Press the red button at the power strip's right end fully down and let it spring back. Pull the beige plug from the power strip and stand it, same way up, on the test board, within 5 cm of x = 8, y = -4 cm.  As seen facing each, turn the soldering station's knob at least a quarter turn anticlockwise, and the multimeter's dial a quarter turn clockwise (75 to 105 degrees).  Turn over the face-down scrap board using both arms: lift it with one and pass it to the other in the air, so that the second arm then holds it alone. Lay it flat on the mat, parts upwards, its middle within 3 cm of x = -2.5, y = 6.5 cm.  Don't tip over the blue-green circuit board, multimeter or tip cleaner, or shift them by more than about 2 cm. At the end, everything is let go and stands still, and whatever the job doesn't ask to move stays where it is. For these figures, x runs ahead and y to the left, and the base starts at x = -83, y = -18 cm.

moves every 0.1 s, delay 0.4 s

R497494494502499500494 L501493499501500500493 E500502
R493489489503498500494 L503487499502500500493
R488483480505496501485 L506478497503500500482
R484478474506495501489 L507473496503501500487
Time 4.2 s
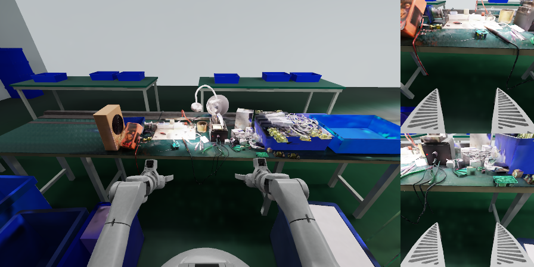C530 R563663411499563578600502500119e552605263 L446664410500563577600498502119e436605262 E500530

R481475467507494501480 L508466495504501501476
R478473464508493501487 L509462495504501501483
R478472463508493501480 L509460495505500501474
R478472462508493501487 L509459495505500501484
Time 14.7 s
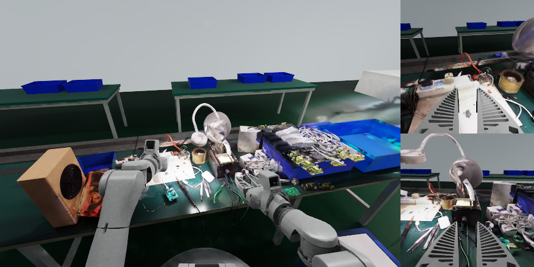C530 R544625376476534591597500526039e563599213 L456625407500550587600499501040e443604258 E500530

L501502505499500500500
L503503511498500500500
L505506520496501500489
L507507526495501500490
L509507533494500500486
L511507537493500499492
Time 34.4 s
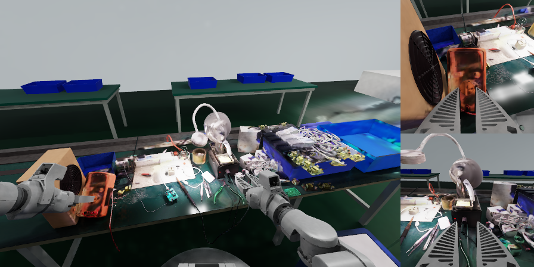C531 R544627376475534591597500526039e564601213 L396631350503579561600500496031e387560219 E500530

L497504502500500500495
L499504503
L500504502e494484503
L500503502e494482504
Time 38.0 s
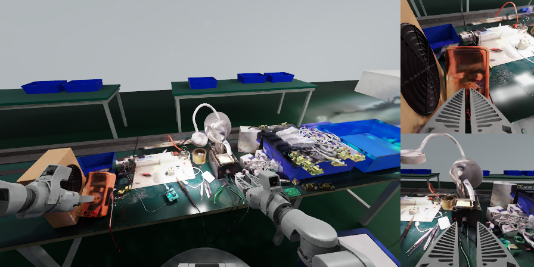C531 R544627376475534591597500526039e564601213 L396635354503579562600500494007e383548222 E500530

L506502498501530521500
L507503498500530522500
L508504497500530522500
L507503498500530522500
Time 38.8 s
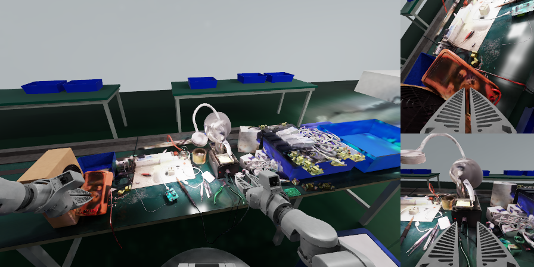C531 R544627376475534591597500526039e564601213 L394634354502578562559549436007e380531226 E500530

L502502498500519514500
L502502498500511508500
L502501498500504502500
L502501499
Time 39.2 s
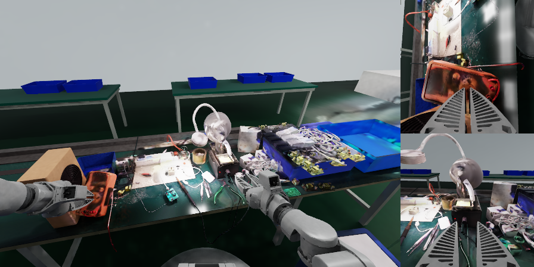C531 R544627376475534591597500526039e564601213 L395635354503579562513561422007e380527227 E500530

L502501499
L502501500
L502501500
L502501499
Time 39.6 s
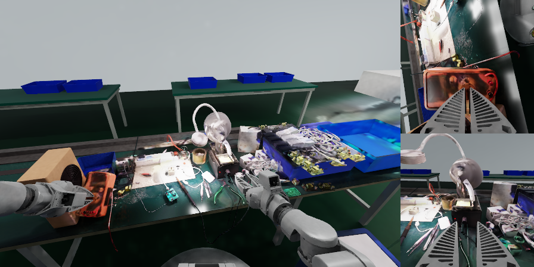C531 R544627376475534591597500526039e564601213 L395635354503579562497562421007e380526227 E500530

hold
L502501500500501500515
L502501500500501500515
L501501500500500500511
L500500500
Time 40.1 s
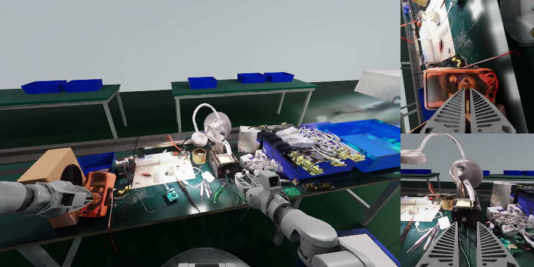C531 R544627376475534591597500526039e564601213 L395635354503579562497562421007e380526227 E500530

hold
hold
hold
L499497497
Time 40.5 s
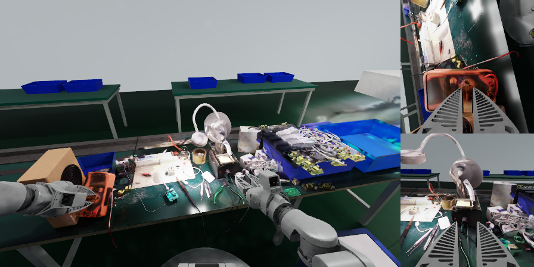C531 R544627376475534591597500526039e564601213 L396635354503579562497562421021e380526227 E500530

L499493494
L501487490500500499500
L504484487501500498500
L514483486504499493506e506508467
L522482486506498489506e509511462
L533479489510497483510
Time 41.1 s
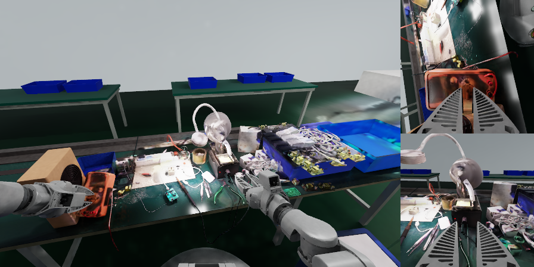C531 R544627376475534591597500526039e564601213 L396633352503579562497562421021e380526225 E500530

L541480491513497480508
R500502502498499504500 L544481491514497478511
R500504504497499508500 L545480492514496477508
R501506508495499513500 L544482494512497477510
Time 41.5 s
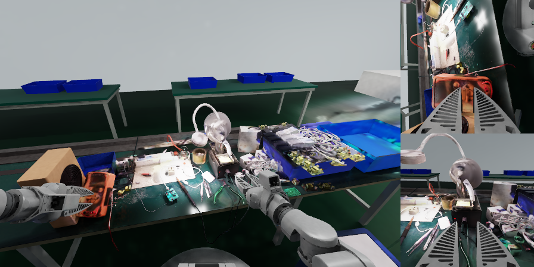C531 R544627376475534591597500526039e564601213 L402627347511574567506566426026e383528213 E500530

R500507509494499517500 L543484496510498477507
R500508511493499521500 L539488500506500476508e506525496
R500509513492499523500 L537491503503502475506e502527506
R500510514491499524500 L535493507501504475506
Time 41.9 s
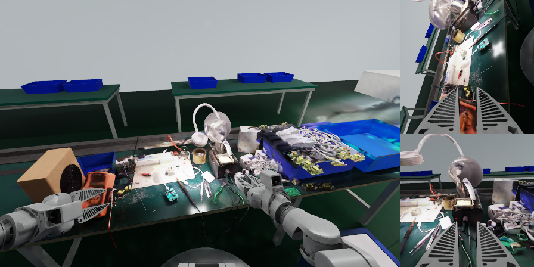C531 R544628376472535589596508527039e563602216 L421621344527554579531573439039e388534201 E500530

R499509514491498524500 L536495508500506475500
R499508514492498524500 L536495509499506475506
R499507514492499524500 L536494509499506475505
R498508514492499523496 L535494510500506475506
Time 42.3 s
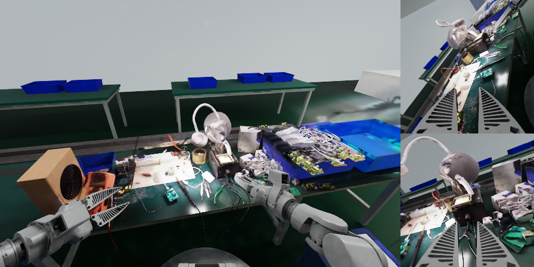C531 R545633380460534585588539526039e560605226 L437618343544537582555561443047e390543201 E500530

R498508514492498523500 L534493511501506475500e507542527
R497506515493498521500 L533491512501505475505e512546525
R496505515494499517500 L532489514501504475500
R494503514497499512500 L530490513501504477505
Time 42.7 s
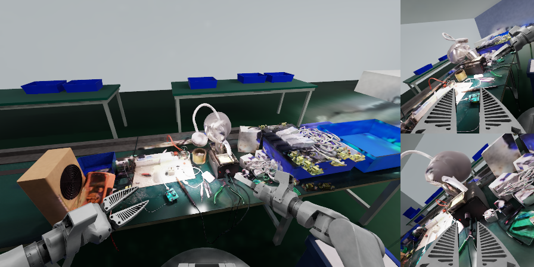C531 R545637384448529580570569520039e560607241 L453619344560520577569535437053e388555211 E500530

R494501513498499508500 L527490513501504478500
R495499512499500504500 L520491511501503483500
R495497510 L514493509501501488500
R497498505 L506494505501500493500
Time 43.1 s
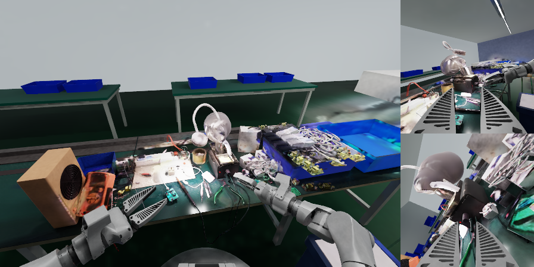C531 R544641389439522576549586514035e561606254 L468619346569499572572507431058e393571221 E500530

R499499503e504500500 L501496503
R499499502 L499497502
L500497501
L500497500
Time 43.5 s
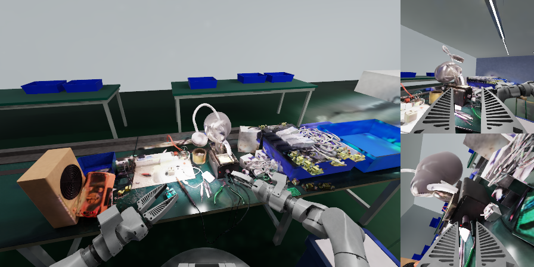C531 R542642392438520576544589513035e561606258 L476617349570484569569491428060e400582227 E500530

L500498500
L500498500
hold
hold
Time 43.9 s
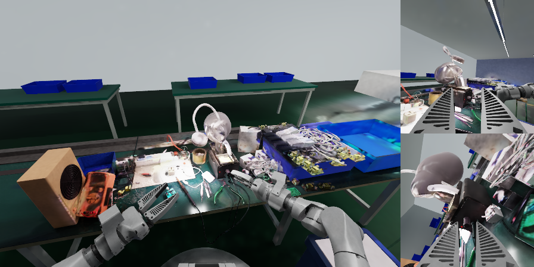C531 R542641393438520576544589513035e562606258 L476617349570483569569491428060e400584227 E500530

hold
R499501502
R497502504
R494502507500500500495
R492500510501500499495
R492501511501500499495
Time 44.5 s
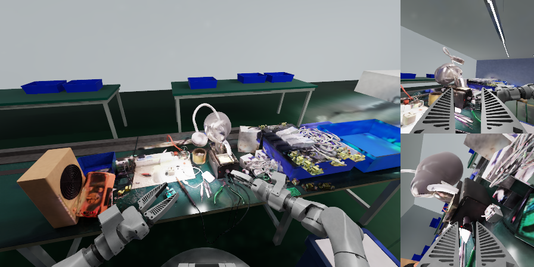C531 R541641393438520576544589513035e562606258 L476616349570482569569491428060e401584227 E500530

R493501511
R494500510
R494500509
R496500507
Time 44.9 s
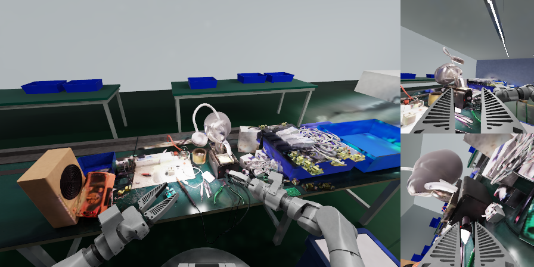C531 R539643395438520576544589513030e561606259 L476616349570482569569491428060e401584227 E500530

R497499506
R499499504
R499499503
R500499502500500500495
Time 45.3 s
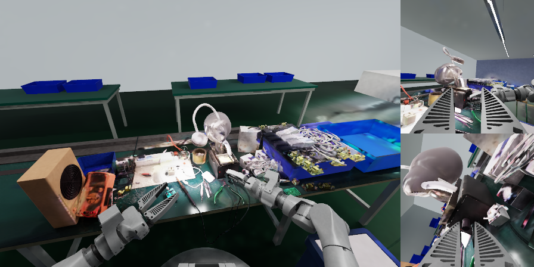C531 R536643398438520576544589513028e560605261 L476616349570482569569491428060e401584227 E500530

R500498502500500500495
R500498502500500500495
R500499501500500500495
R500500501500500500495
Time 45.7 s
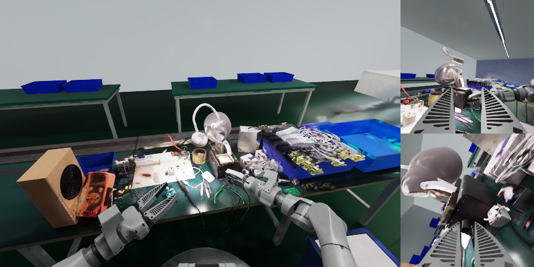C531 R536644398438520576544589513027e560605262 L476616349570482569569491428060e401584227 E500530

R501500501500500500495
R501500500500500500495
R501501500500500500495
R501501500500500500495
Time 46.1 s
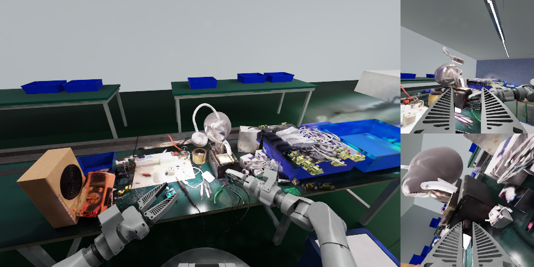C531 R536643399438520576544589513018e559605263 L476616349570482569569491428060e401584227 E500530

R501501500500500500508
hold
hold
hold
